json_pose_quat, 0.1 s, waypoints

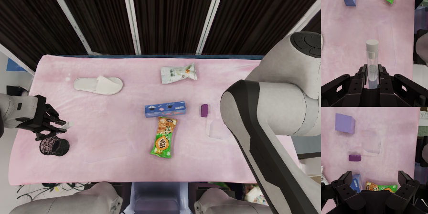R 332 -252 313, -1 0 -100, -100 1 1, 85. L 270 371 243, 0 -33 -94, -99 -14 5, 19. Camera 131 -13 870, 35 2 -94, 4 -100 -1
{"right": {"position": [0.332, -0.252, 0.313], "rotation": [0.006, 0.705, -0.709, -0.004], "gripper": 0.085}, "left": {"position": [0.270, 0.371, 0.243], "rotation": [0.127, 0.745, -0.645, 0.111], "gripper": 0.019}}

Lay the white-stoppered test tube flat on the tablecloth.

{"left": {"position": [0.299, 0.337, 0.241], "rotation": [0.088, 0.775, -0.623, 0.056], "gripper": 0.000}}
